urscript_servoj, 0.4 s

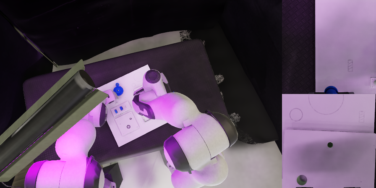R joints 20 10 -12 -150 5 159 38, 431 -198 96, 0 0 -100, 17 -99 0, 27. L joints -28 16 7 -143 -4 158 20, 440 87 82, 0 0 -100, 13 -99 0, 12. Camera 194 -61 1257, 20 -7 -98, -32 -95 0
servoj([0.3506, 0.1672, -0.2131, -2.6166, 0.0955, 2.7770, 0.6656]) # right
rq_move(167) # right
servoj([-0.4900, 0.2759, 0.1146, -2.4930, -0.0760, 2.7659, 0.3558]) # left
rq_move(215) # left

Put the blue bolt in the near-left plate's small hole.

servoj([0.2762, 0.0893, -0.2703, -2.7129, 0.0771, 2.7939, 0.5668]) # right
rq_move(165) # right
servoj([-0.5542, 0.3063, 0.0899, -2.4588, -0.0708, 2.7630, 0.2623]) # left
rq_move(255) # left
